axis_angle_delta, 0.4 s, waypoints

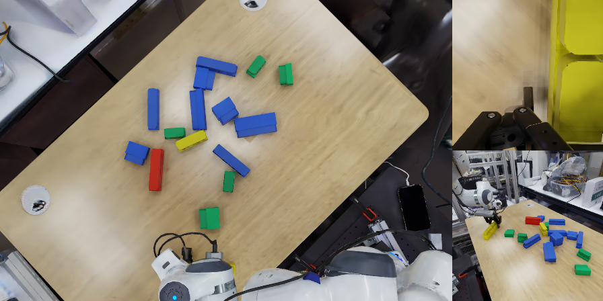R 419 379 23, 0 -1 -100, -66 75 0, 56. Camera 520 119 1339, 5 -5 -100, -71 -70 0

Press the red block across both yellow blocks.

position: -0.1 0.2 1.2; rotation: 0.51 0.77 0.39 0.6; gripper: 5.5
